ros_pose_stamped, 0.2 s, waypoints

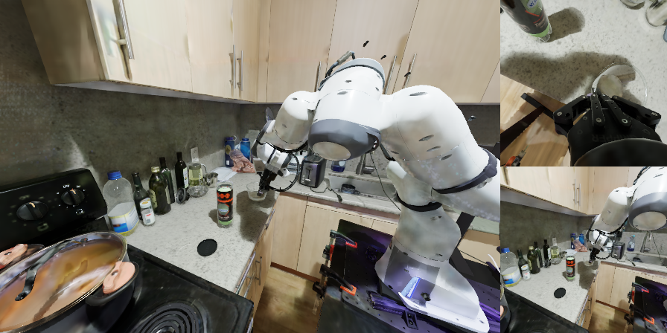R 598 -145 82, 37 11 -92, 61 -78 15, 5. Camera 214 563 523, 50 -80 -33, -84 -54 2
pose: {position: {x: 0.5978, y: -0.1452, z: 0.0818}, orientation: {x: 0.923, y: 0.332, z: 0.195, w: 0.012}}
gripper: {position: 0.0053}

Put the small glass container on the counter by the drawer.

pose: {position: {x: 0.5926, y: -0.1445, z: 0.0717}, orientation: {x: 0.920, y: 0.337, z: 0.197, w: 0.024}}
gripper: {position: 0.0004}
